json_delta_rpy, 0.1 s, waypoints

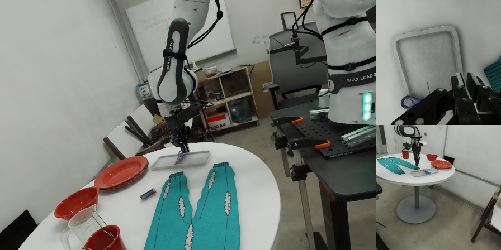R 568 -127 77, -2 1 -100, 42 91 0, 12. Camera 346 679 439, 21 -93 -30, -95 -11 -30

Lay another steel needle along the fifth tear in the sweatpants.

{"arm": {"position": {"x": 3.6, "y": -21.8, "z": -0.9}, "rotation": {"roll": 0.0, "pitch": 0.4, "yaw": 5.3}}}
